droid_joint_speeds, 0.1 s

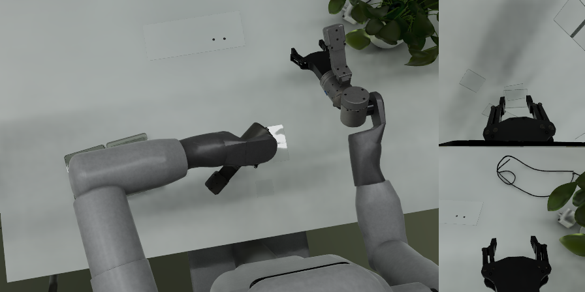R joints 8 7 -2 -86 4 40 8, 574 -217 114, 81 13 -58, 14 -99 -2, 72. L joints -78 12 115 -89 51 -49 -45, 320 -7 57, 0 0 -100, 79 62 0, 45. Camera 220 83 1131, 13 -2 -99, -16 -99 0

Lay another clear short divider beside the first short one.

[0.00, 0.00, 0.00, 0.00, 0.00, 0.00, 0.00, 0.00, -0.04, 0.19, 0.17, -0.58, 1.10, -0.39, 0.72, 0.46]
